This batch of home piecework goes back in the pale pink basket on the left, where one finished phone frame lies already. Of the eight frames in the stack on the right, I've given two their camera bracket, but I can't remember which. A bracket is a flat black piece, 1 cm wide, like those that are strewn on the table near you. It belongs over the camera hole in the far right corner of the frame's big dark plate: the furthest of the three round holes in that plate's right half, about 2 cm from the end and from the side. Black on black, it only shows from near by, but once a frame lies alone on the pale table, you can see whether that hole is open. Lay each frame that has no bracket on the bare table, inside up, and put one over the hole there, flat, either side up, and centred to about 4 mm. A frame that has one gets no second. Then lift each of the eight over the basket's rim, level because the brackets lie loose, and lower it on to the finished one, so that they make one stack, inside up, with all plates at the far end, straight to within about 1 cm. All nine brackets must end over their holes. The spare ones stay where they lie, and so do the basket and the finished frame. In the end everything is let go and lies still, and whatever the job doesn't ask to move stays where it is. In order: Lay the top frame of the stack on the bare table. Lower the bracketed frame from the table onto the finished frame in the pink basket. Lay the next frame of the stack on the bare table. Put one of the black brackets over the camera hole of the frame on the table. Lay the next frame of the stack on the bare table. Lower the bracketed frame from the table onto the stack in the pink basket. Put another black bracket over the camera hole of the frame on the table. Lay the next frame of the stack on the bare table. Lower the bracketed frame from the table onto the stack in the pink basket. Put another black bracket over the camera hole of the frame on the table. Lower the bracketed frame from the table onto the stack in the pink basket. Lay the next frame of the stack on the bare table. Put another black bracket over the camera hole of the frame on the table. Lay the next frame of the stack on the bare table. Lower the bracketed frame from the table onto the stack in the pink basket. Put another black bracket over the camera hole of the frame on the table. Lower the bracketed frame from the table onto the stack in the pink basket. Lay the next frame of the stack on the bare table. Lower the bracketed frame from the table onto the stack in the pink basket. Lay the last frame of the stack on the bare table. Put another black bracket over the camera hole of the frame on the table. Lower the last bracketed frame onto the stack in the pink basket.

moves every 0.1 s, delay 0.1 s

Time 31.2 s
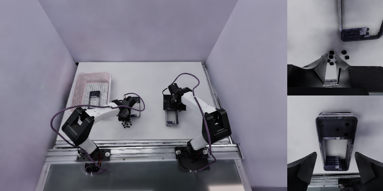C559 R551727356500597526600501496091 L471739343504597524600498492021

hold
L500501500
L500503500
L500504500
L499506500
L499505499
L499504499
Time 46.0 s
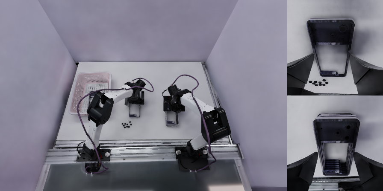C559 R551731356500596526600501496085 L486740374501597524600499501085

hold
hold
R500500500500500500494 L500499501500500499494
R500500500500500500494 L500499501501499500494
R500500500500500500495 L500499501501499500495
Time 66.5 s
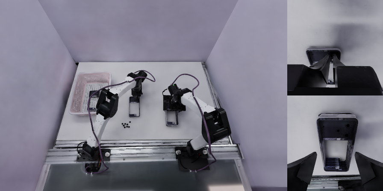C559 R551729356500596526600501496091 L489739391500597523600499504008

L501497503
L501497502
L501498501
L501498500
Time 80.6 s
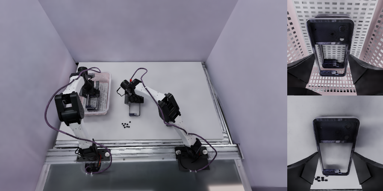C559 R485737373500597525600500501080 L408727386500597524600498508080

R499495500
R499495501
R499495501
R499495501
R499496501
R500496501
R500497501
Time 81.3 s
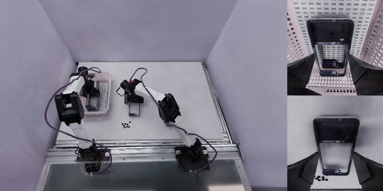C559 R484736373500597526600500502080 L408727386500597524600498507080

hold
hold
R501502500
R501502500
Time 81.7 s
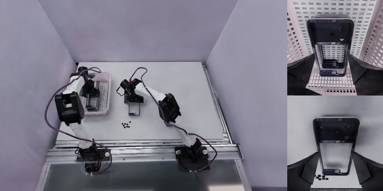C559 R484735373499596526600501502080 L408727386500597524600498507080

R501502500
R501502499
R501502499
R501502500
R501502499
R501504499 L500501499
R500506499 L500504499499499500490
R500512499 L500512498
R501518498 L500519498
R501520498 L500521498
R502518497 L500520499
R500511499 L500514502
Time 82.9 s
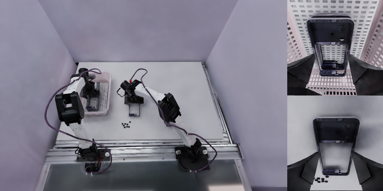C559 R484738373499597526600500502080 L409729385500597523600498507080

R499508500 L499512502
R501507498 L500511501
R501507498 L500511499
R501507498 L500511498
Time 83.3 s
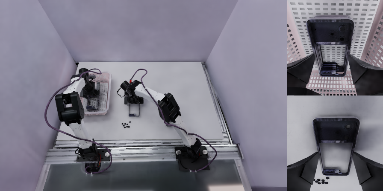C559 R484739373498596527600501502080 L408730386500597525600498507080

R501506498 L500511498
R501505498499500500514 L500510498498500500514
R501503498500500500513 L500508499498500500512
R501502499500500500511 L500507499498500500511
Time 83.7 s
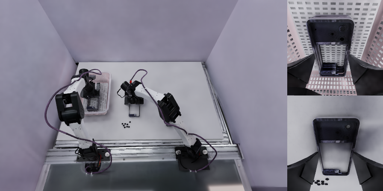C559 R484740373499597526600501502085 L409731385500597525600498507085

L500505499
R499497501 L499502499
R499497500
R499497500
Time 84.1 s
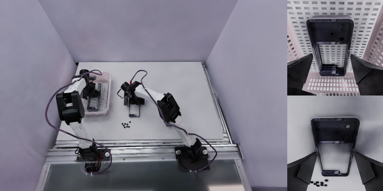C559 R485741372499597526600500502091 L409733385500597523600498507091

R499497500
hold
R500493500 L500494500
R500487500 L500489500
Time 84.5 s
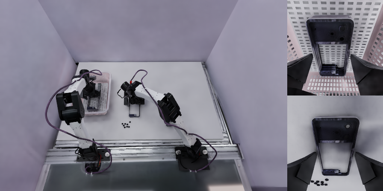C559 R484740372499596526600501502091 L409733385500597523600498507091

R500469500 L500466499
R499451500 L501443499
R501451500 L513421494
R507464496 L525410485
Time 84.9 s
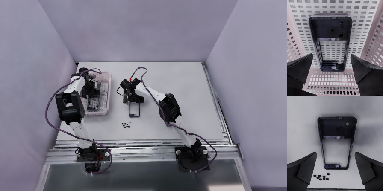C559 R483732374497596528600503502091 L409727386500597522600498507091

R531488486496500496500 L548425464
R547499483496500496500 L564439450
R568502480497501497500 L573460442499499500460
R576496487 L574478439498498499460
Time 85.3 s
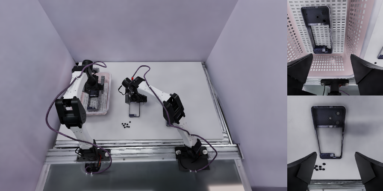C559 R488727369499597526600500502091 L420709383501597525600498504091

R579496492502502503500 L572491440498504500460
R579500493502501504500 L569495445499510500469
R577505490501500503500 L569498448500520501473
R577509487 L570499450502527500485
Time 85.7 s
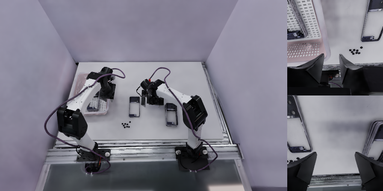C559 R519723362502596527600499496091 L450706363505598522600497491031

R575509486500498501500 L568514452503532500500
R572509486 L568529455503534499500
R554514490499497501500 L554547467504528498500
R536519494498496501500 L542557481505522497500
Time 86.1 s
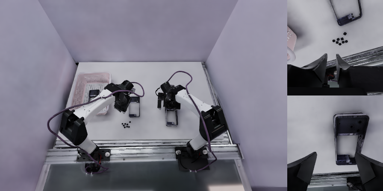C559 R544723357502596528600500492091 L472713345510598516591498458023

R515524498497495501500 L526561496506512496500
R504526500497495501500 L516560507506506496500
R500520502497496501500 L513545512506503495500
R499516503497497501500 L512530514506502495500
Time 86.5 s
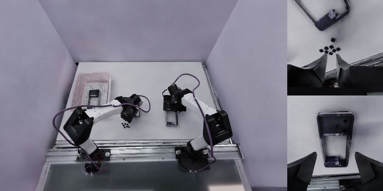C559 R551727355502596529600500493091 L478733339511598514584499446023

R499513502497498501500 L512512514506502495500
R500513500496498501500 L509503511505502496500
R500513499495498501500 L505500507503502498500
R500513498495498501500 L502500504
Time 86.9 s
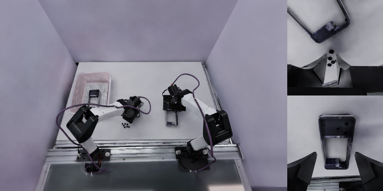C559 R551727356501595531600501494091 L480738341514597518584498446023

R501511498495499500500 L500500502
R500509498497499500500
R500504499
hold
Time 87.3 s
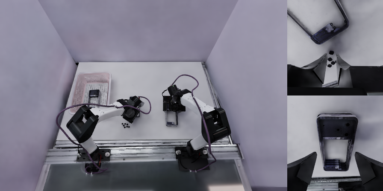C559 R551731356500596527600501496091 L481738342515597518583498445023

hold
hold
L499502500
L499505500
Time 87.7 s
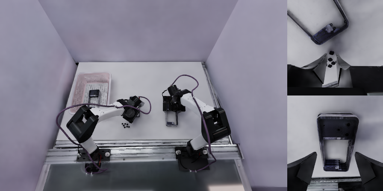C559 R551731356500596527600501496091 L481738342515597519583498444023

L499508499
L499511499
L499511499
L500509500
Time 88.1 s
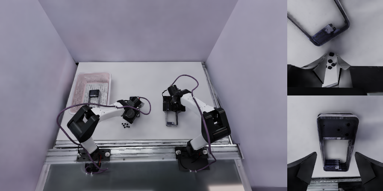C559 R551731356500596527600501496091 L480740342515597518583498444023

L500507501
L500507501
L500507501501499499477
L500507500501499499477
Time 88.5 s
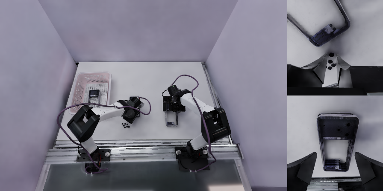C559 R551731356500596527600501496091 L481740342515597518583498444019

L499507501501499500485
L497504500500499501492
L497504500500499501492
L498504500500499501492
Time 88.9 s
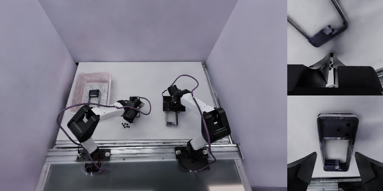C559 R551731356500596527600501496091 L481740342516597518582497444009

L498504500
L498504500
L498498500
L498492500
L498476500
L498461500
L501458509501495500492
L505460520502491499492
L509471543502480499492
